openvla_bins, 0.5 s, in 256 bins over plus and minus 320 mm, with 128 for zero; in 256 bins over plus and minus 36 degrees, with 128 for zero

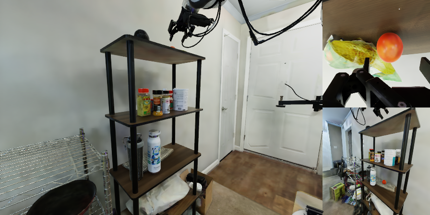R 90 -394 766, -29 50 82, -93 6 -37, 76. Camera 504, 0 -99 -16

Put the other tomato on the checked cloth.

120 142 150 128 128 128 222
